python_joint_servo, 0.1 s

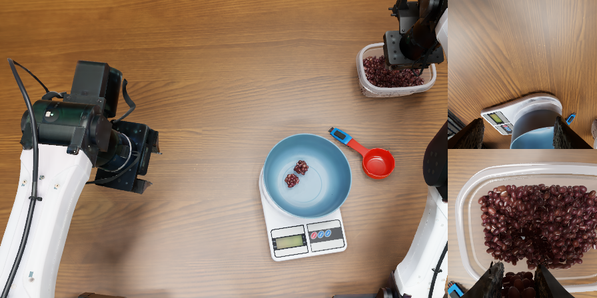R joints -8 130 118 -71 -2 -9, 477 -315 115, 16 1 -99, 2 -100 -1, 19. L joints -8 81 75 -77 17 -84, 250 167 209, 8 -29 -95, 96 -25 15, 48. Camera 33 42 912, 33 0 -95, -4 -100 -1
right.servo_j([-0.141, 2.273, 2.058, -1.235, -0.041, -0.151])
right.gripper.move(0.019)
left.servo_j([-0.141, 1.413, 1.315, -1.341, 0.288, -1.468])
left.gripper.move(0.048)

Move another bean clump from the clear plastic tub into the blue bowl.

right.servo_j([-0.115, 2.191, 1.945, -1.224, -0.044, -0.175])
right.gripper.move(0.006)
